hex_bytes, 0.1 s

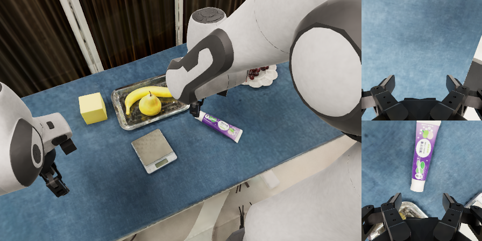R 56 705 491, 0 100 0, -33 0 -94, 68. L -314 665 240, 0 100 -5, 60 -4 -80, 85. Camera 802, 0 85 52, 100 0 0

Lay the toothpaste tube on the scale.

8527E88128077F5863333800800800800800800000
